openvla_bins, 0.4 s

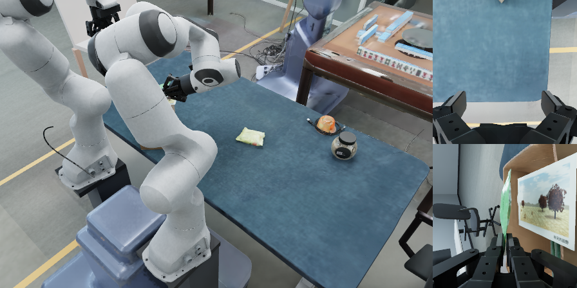R -209 -201 1336, -87 19 46, 45 69 57, 4. L -459 -440 1434, 0 72 70, -68 51 -53, 85. Camera 998, 0 -72 -69

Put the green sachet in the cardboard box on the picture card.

126 126 130 128 128 128 0 127 128 129 128 128 128 255
